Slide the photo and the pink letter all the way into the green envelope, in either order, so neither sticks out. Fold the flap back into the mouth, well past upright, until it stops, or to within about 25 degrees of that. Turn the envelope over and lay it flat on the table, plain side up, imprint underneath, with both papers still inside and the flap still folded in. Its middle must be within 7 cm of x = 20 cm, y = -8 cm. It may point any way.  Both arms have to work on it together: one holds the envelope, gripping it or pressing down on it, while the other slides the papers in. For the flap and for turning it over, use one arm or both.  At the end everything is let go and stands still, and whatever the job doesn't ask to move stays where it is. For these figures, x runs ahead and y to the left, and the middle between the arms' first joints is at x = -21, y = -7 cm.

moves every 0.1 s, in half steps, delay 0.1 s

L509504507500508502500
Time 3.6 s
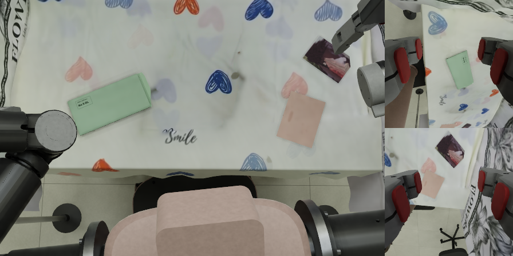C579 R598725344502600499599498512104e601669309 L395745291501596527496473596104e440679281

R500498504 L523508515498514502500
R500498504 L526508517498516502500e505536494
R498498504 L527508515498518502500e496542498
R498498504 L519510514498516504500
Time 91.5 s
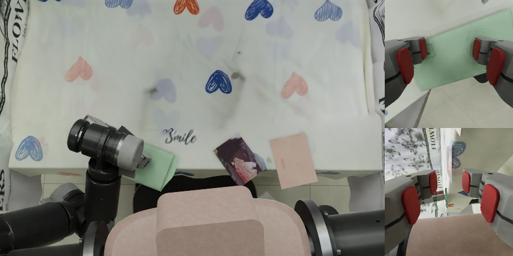C579 R548789258438512577506599490051e603719187 L458787292508599510575501433090e449727242

hold
R491500509500500498495
R484502518500500498495
R482500520
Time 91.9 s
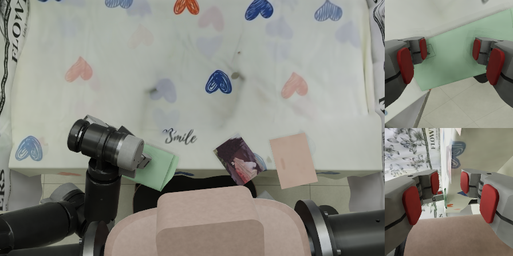C579 R547789260438512577508599490042e602719186 L458787292508599510575501433090e449727242

R484500520
R484500520498500500500
R482500520
R482500520
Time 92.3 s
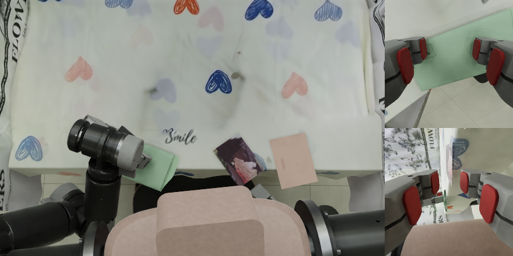C579 R543790264438513577508599489044e599718186 L458787292508599510575501433090e449727242

R484502520500500498500
R491500511
R491500511502500502500
R488502515
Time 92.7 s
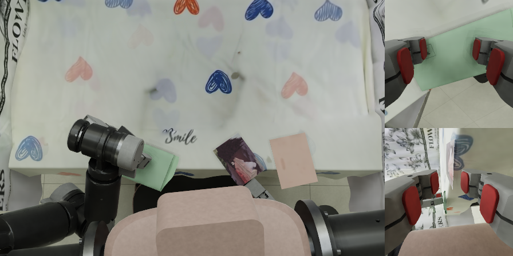C579 R540790267438513577508599490044e596718186 L458787292508599510575501433090e449727242

R491500513502500502500
R491500511504500502500
R491500513
R491500513502500502500
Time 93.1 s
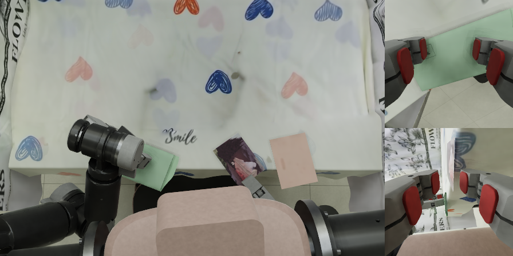C579 R538790270438511577507599491042e596721188 L458787292508599510575501433090e449727242

R493500507
R493502507502500502500
R493502509
R493500509502500502500
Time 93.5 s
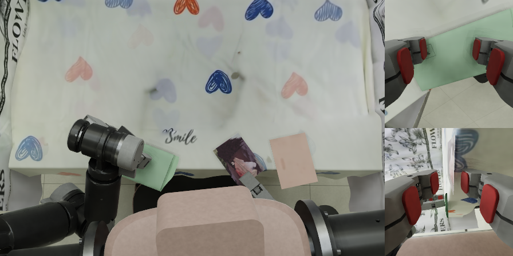C579 R536790272438509578505600493045e596723190 L458787292508599510575501433090e449727242

R493500507e513512508
R495500508502500502500e515510506
R496500504
hold
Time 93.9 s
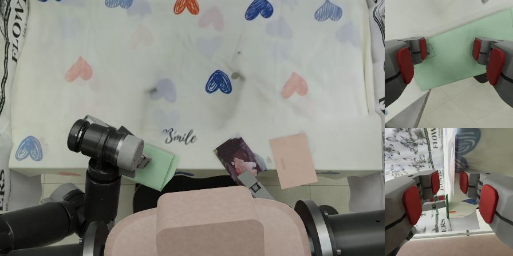C579 R535791273437507578504600494042e598724191 L458787292508599510575501433090e449727242

hold
R500498500502500500495
R500498500502500500495
R500500500500500500495
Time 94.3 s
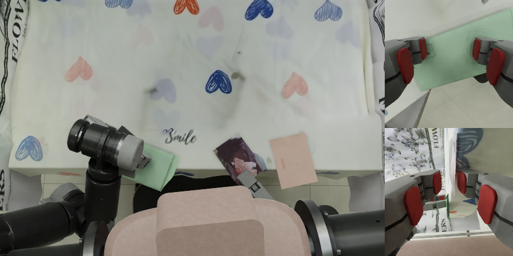C579 R535790273437507578504600495039e598725191 L458787292508599510575501433090e449727242

R500500500500500500495
R500500500500500500495
R500500500500500500495
R500500500500500500495
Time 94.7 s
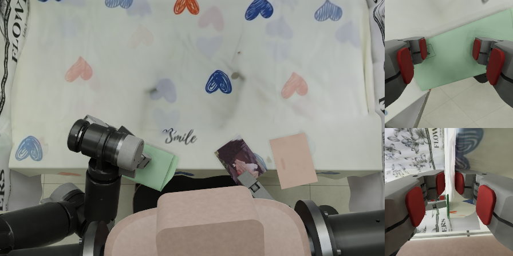C579 R535790273437507578504600495024e598725191 L458787292508599510575501433090e449727242

R500500500500500500495
R500500500500500500495
R500500500500500500495
hold
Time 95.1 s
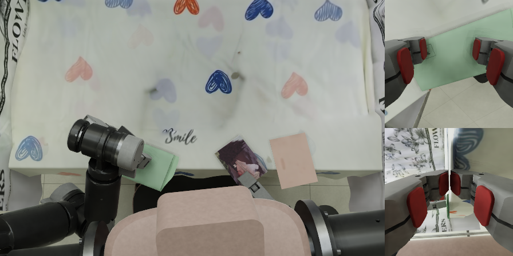C579 R535790273437507578504600495011e598725191 L458787292508599510575501433090e449727242

hold
hold
hold
hold
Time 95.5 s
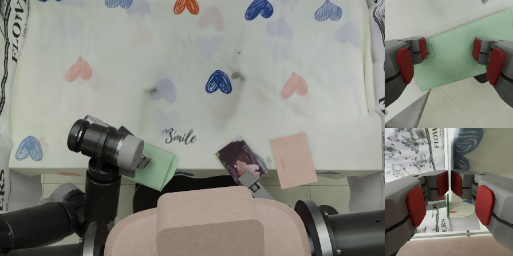C579 R535790273437507578504600495012e598724191 L458787292508599510575501433090e449727242

hold
R500494500
R500488500
R500484500
R500480500
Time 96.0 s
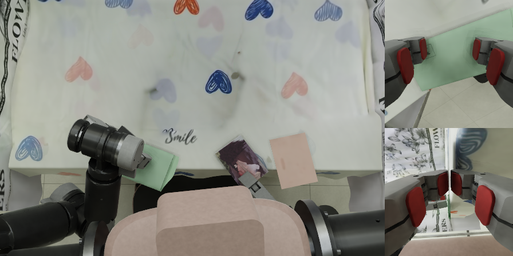C579 R535788273437507578504600495012e597723190 L458787292508599510575501433090e449727242

R500488498
hold
hold
hold
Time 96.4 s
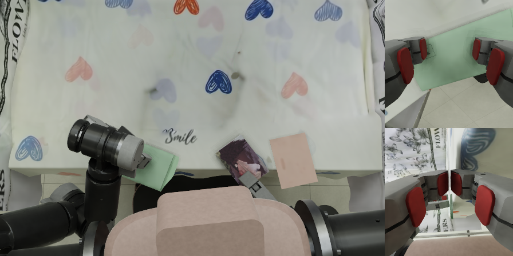C579 R535786273437507578504600495012e596720187 L458787292508599510575501433090e449727242

R492486499
R484470496
R481478492498492498500
R477488489498484498500
R485492492500488498500
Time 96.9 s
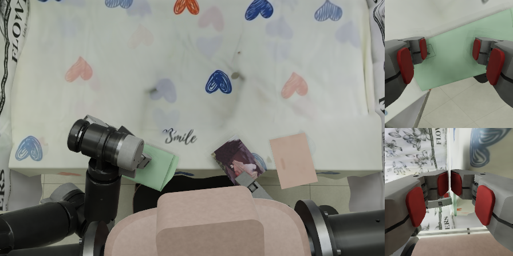C579 R531782272433508574505600494012e596717185 L458787292508599510575501433090e449727242

R483498490500488498500
R477502489498486498500e527500495
R479500490498486498500e527500497
R477500485500484500500
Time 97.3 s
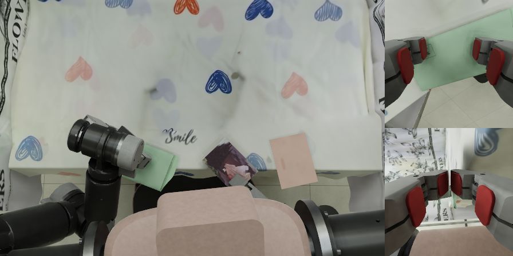C579 R527782270426509567507600494012e600716184 L458787292508599510575501433090e449727242

R477502489500486498500
R477500491498488498500
R477500489498486500500
R477502487500484498500
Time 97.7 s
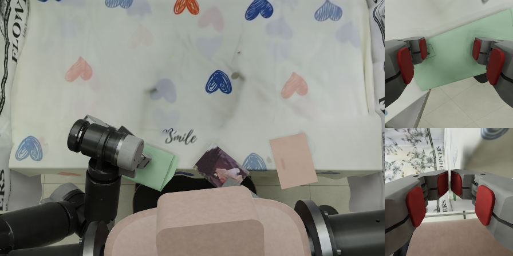C579 R522783267419511558508599493012e603717184 L458787292508599510575501433090e449727242

R479500490500486498500
R479500492498488498500
R481500490500488498500
R483500490500488500500
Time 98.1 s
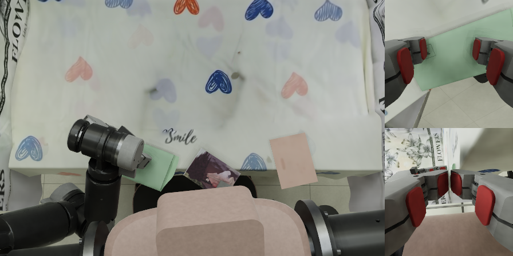C579 R517783265414512550510599494012e605718185 L458787292508599510575501433090e449727242

R485502494498490500500
R487500494500492498500e490504503
R487500494500492498500e488504503
R488500497500494500500
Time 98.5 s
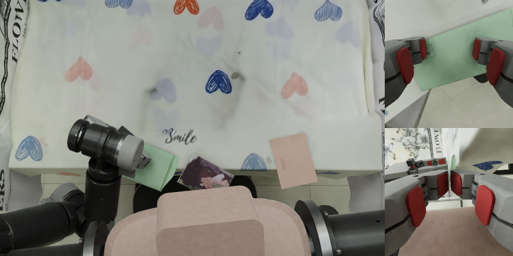C579 R514783263411513543512599493012e606720185 L458787292508599510575501433090e449727242

R489498495500494500500
R490500497500494498500
R492500497500494498500
R494500497
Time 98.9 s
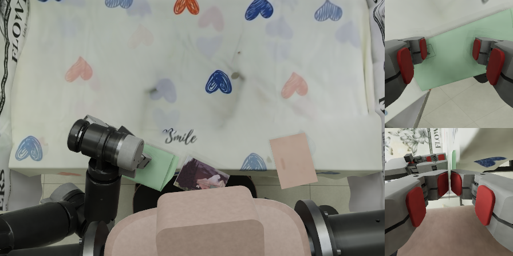C579 R512783262409514539513599494012e606721186 L458787292508599510575501433090e449727242

R494500497500496500500
R494500497e487506505
R494500497500496500500e483504504
R494500499
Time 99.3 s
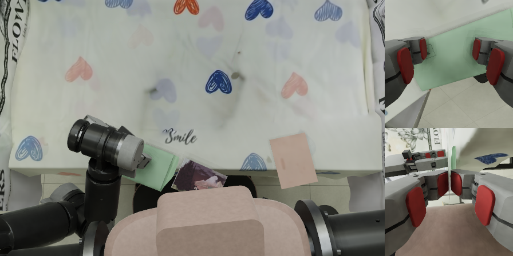C579 R510783261408514536513599494012e606722187 L458787292508599510575501433090e449727242

R494500499500496500500
R496500498
R496500498
R496500498500498500500
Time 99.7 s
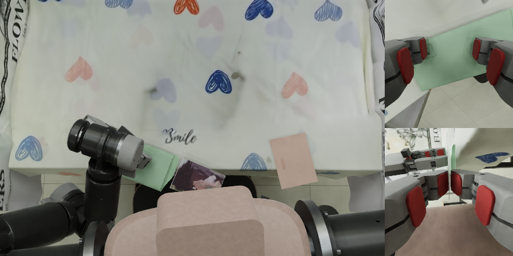C579 R510783261407514535513599494012e605722188 L458787292508599510575501433090e449727242

R496500498
R496500500500496500500
R494500499
R494500497500498498500e488500501
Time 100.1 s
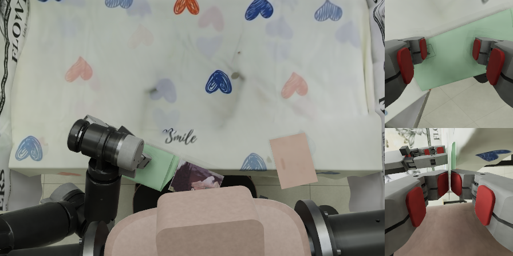C579 R509783261407515533513599494012e605723188 L458787292508599510575501433090e449727242

R496500498e488500501
R496500500500498500500
R496500498
hold
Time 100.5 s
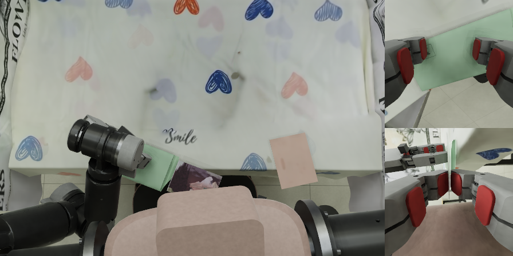C579 R508784261406515532514599494012e604724189 L458787292508599510575501433090e449727242

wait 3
R495510506500496504500
R491520509501496508500
R493524509
R495522506
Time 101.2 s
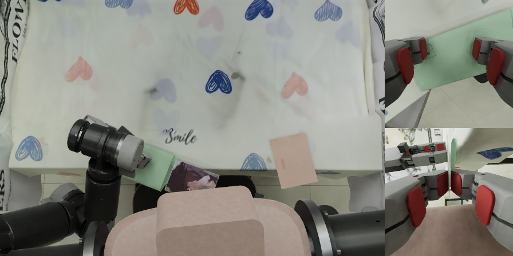C579 R506787262405511530510599495012e605728193 L458787292508599510575501433090e449727242

R498514502
R498510500
R500506500
hold
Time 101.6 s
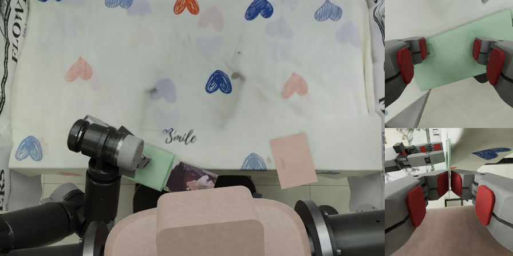C579 R506789262405511530510599495012e605730195 L458787292508599510575501433090e449727242

R498500502502500502500
R494500501
R494502503
R494500503
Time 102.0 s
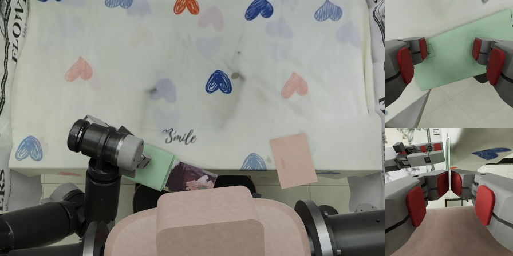C579 R505789262405511530510599496012e605731196 L458787292508599510575501433090e449727242

R494500501500500502500
R494502501
R494500503
R494500503
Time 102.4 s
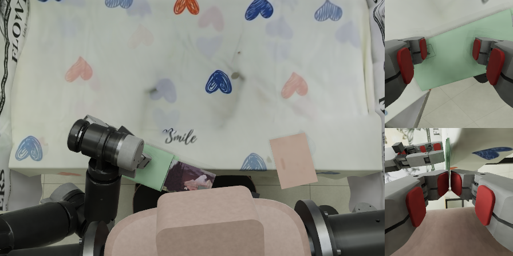C579 R504789262405510530509599495012e605731197 L458787292508599510575501433090e449727242

R494500501502500502500
R494502501
R492502503502500504500
R487500505
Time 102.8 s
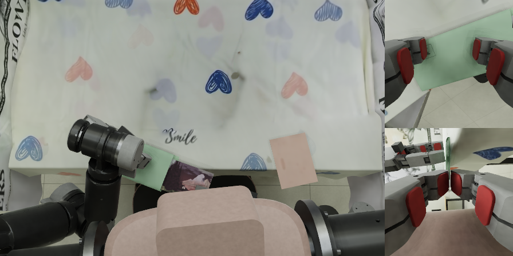C579 R502790263405508530507600496012e604732198 L458787292508599510575501433090e449727242

R487502507502502504500
R485502504
R483502506502502504500
R481502506501502506500
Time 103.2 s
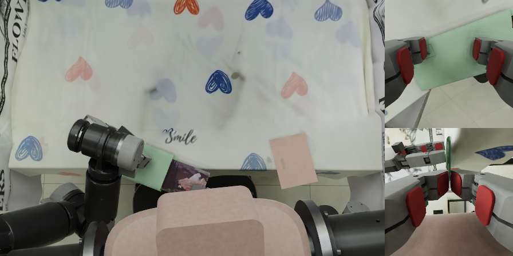C579 R499790264405506531505600497012e602734200 L458787292508599510575501433090e449727242

R487500505
R489500505
R487502505502500502500
R487500507
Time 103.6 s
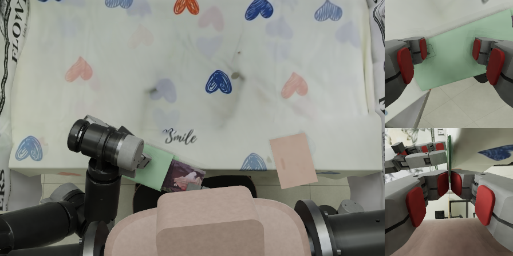C579 R496791265405503531503600498012e601735203 L458787292508599510575501433090e449727242

R489500507
R489500505
R489500505502500502500e509510513
R490500503e510510515
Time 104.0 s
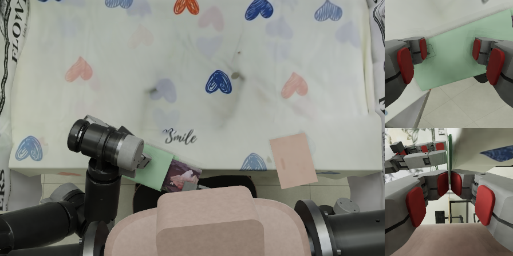C579 R494790266405502532501600498012e600736204 L458787292508599510575501433090e449727242

R492502501
R494500503500500502500
R494500503
R494500503
